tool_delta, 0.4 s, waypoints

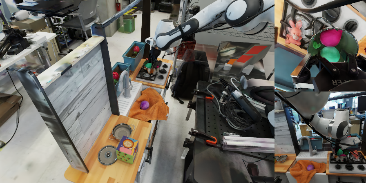R 104 644 1008, -21 98 5, 20 9 -98, 69. Camera 883, 0 66 75, 100 -1 0

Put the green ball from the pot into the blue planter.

R494496504500498501452
